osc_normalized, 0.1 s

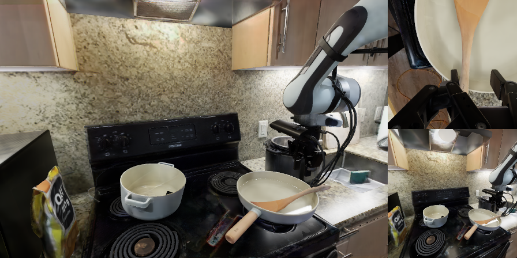R 377 -170 145, -1 0 -100, 97 -25 -1, 46. Camera 11 438 464, 86 -44 -26, -46 -89 -3

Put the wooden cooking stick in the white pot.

[0.000, 0.000, 0.000, 0.000, 0.000, 0.000, -0.04]
